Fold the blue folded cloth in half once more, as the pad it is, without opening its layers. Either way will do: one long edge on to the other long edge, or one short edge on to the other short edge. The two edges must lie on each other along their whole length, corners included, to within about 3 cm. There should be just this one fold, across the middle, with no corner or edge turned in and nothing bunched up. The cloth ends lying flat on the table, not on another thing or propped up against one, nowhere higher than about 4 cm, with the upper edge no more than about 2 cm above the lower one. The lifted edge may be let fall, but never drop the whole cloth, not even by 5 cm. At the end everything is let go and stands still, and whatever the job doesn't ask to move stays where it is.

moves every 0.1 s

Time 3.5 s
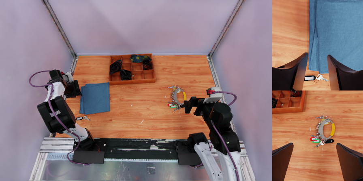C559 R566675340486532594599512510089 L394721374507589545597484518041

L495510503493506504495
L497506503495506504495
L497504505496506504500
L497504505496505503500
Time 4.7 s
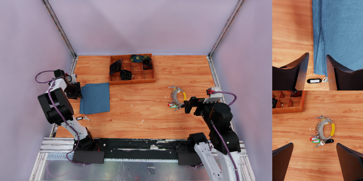C559 R566675340486532594599512510089 L393729374506594533598489514037

L500494504500503501500
L500494504500503501500
L500495503
L500497501
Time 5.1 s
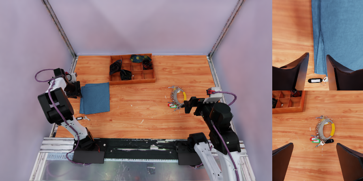C559 R566675340486532594599512510089 L393728375506594533599489512037

hold
hold
hold
hold
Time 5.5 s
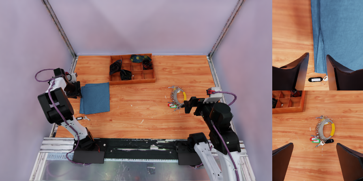C559 R566675340486532594599512510089 L393727375507594532599489511037

hold
L500506501
L501511500
L501518500
L501524499
L502526498
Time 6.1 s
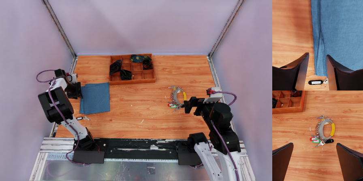C559 R566675340486532594599512510089 L393730375507594532599489511037

L502525498
L501518500
L500513501
L500509501502500501481
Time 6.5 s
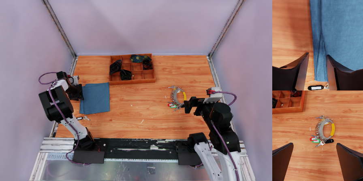C559 R566675340486532594599512510089 L393735374507595531599489511037

L501507500502500501481
L501507498501500500486
L502507497
L502506497
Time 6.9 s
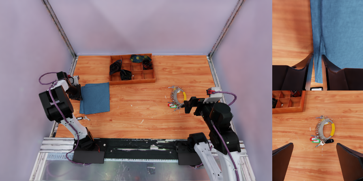C559 R566675340486532594599512510089 L393736375506594532599490511018

L501505498
L501503499
L501503499500499500482
L501502499500499500482
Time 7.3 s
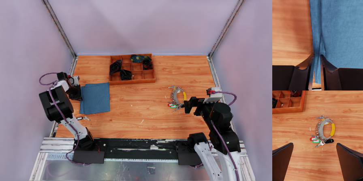C559 R566675340486532594599512510089 L393736375506594533599490511011

L500503499500499500488
L502503498499499499491
L502503498499500499491
L502503498499500499491
L498496498499500501491
L495489498499500503491
L494479498498500506491
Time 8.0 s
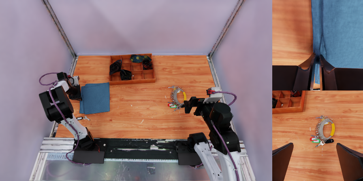C559 R566675340486532594599512510089 L393736375506594534599490511009

L492468498498500508491
L493469498498500508491
L493471499500499506491
L494475501501499505491
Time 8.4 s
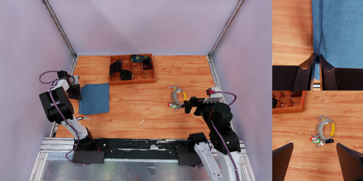C559 R566675340486532594599512510089 L392734374502595531599495510009

L495479501501499503491
L495480502502500503491
L496480504502500503492
L496482504503500502492
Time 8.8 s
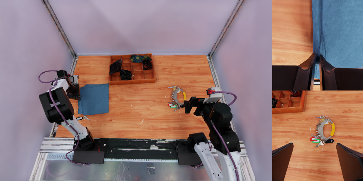C559 R566675340486532594599512510089 L392731374500595530599496511009

L497486504503500502492
L498493503
L498499501
L499501501
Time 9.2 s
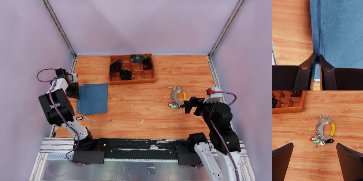C559 R566675340486532594599512510089 L391728374499595532599498511009

L499502501
L499502501
L499502501
L499501501
L499502501
L499501502
L500501502
L500501502
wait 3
L500495501499500502492
L501488501499500504492
L506470502499499508492
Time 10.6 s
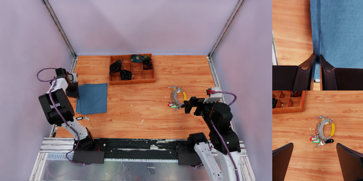C559 R566675340486532594599512510089 L391727375497595532599500510009

L513454501498499512492
L525442500498499515491
L533437498498497517492
L538454494497495516492
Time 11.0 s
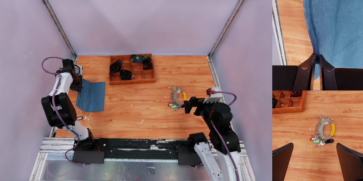C559 R566675340486532594599512510089 L398714379487593534599512505009

L540472490495493514492
L534487487494492512491
L532499487495491512491
L532506491496491512492
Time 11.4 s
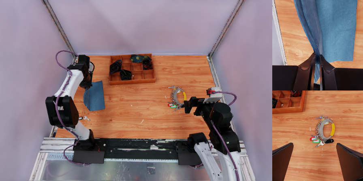C559 R566675340486532594599512510089 L413707380475591533597525503009

L531512493497491512492
L528523494496492512492
L524530495497492513491
L519532494498492514491
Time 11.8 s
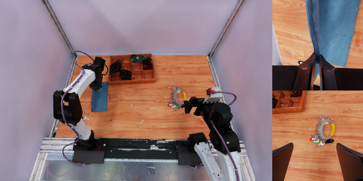C559 R566675340486532594599512510089 L425712380466589531594535503009

L517534495498493514492
L513531495499493513492
L509527495499493512491
L504522495500494511491
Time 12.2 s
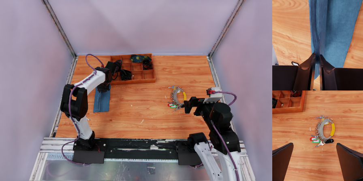C559 R566675340486532594599512510089 L432721381458586529590543504009

L502518494500495510492
L501515494500495509492
L500514494500496509492
L499513494499496508491
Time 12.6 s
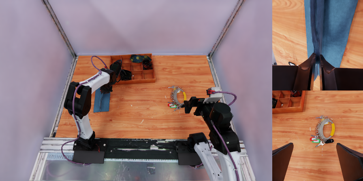C559 R566675340486532594599512510089 L434724381454584529588547505009

L499513494499496508491
L497510494499496507492
L499511494499496506491
L500512494499496506492
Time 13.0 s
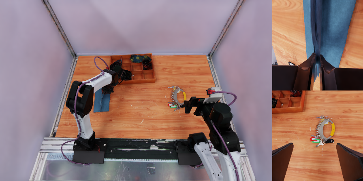C559 R566675340486532594599512510089 L435725381450581530586551506009

L499512494498496505491
L499512494498496504491
L497511494498496503491
L497511494498496502491
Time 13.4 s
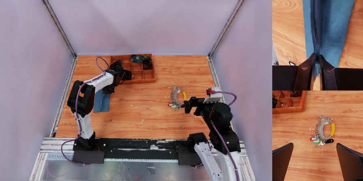C559 R566675340486532594599512510089 L436725381448580531585553505009

L496511494498496502491
L496511494498496502491
L497510494498496502492
L498510494498497501492
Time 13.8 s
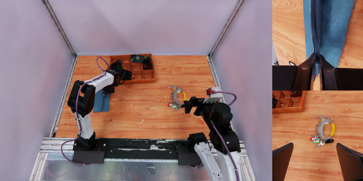C559 R566675340486532594599512510089 L436725381447579531584553506009

L498510494498497501491
L498510494497497501492
L498510494497497501491
L498510494497498500492
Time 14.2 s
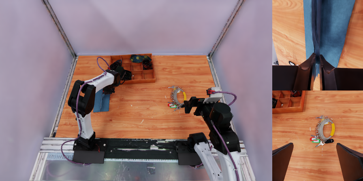C559 R566675340486532594599512510089 L436726381447579531584554507009

L498510494497498500492
L498510494497498500492
L498510494497498500492
L498509494497498500492
L498509494497498500492
L496504493497498499492
L493499492497498497492
L485486490498499494492
L476473488498499490492
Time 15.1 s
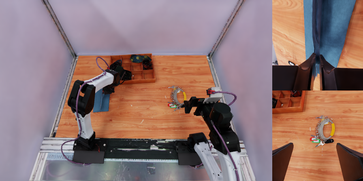C559 R566675340486532594599512510089 L435726381447579530584553508009

L465467487498499487492
L459464486499502486492
L462467487499504488492
L462474487499506488492
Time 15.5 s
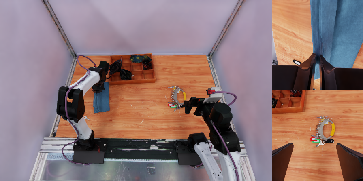C559 R566675340486532594599512510089 L422717379458587527591539515009

L462479489500507488492
L461484489500508489492
L460485490501508489492
L461485493502509489492
